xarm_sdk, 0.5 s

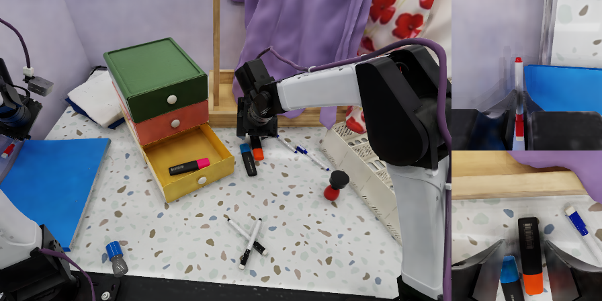R 438 -35 25, 60 6 -80, 7 -100 -3, 52. L 345 572 60, 50 45 -74, 4 -87 -50, 9. Camera -111 8 568, 66 4 -75, 8 -100 2
right.set_servo_cartesian([438.3, -35.2, 24.9, -178.0, -36.9, 2.8])
right.set_gripper_position(509)
left.set_servo_cartesian([345.3, 572.3, 60.4, -146.1, -26.8, -14.1])
left.set_gripper_position(84)

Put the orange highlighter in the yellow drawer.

right.set_servo_cartesian([431.5, -41.1, 13.1, -179.4, -35.1, 4.5])
right.set_gripper_position(94)
left.set_servo_cartesian([345.4, 572.5, 60.6, -146.1, -26.8, -14.1])
left.set_gripper_position(0)
